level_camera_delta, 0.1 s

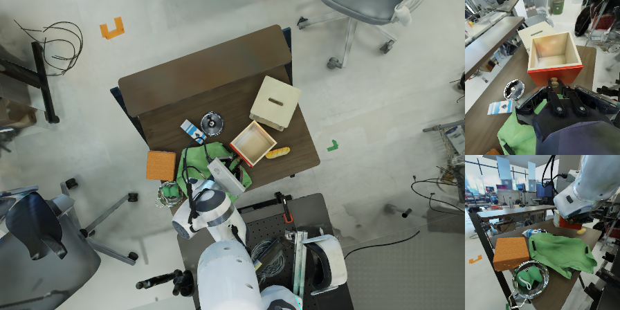R 18 1013 46, 47 65 59, 68 16 -71, 23. Camera 1126, 0 100 6, 100 0 0

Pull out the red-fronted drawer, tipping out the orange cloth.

R500537520503502501477
